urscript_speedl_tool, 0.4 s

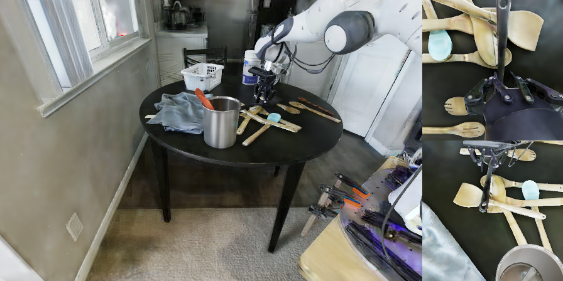R 277 440 1037, -18 98 -12, -58 -1 81, 40. Camera 456, 1 55 83, 100 -2 0

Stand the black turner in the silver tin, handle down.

speedl(in_tool([0.000, -0.017, 0.006, 0.02, 0.01, -0.01]), a=5)
rq_move(255)
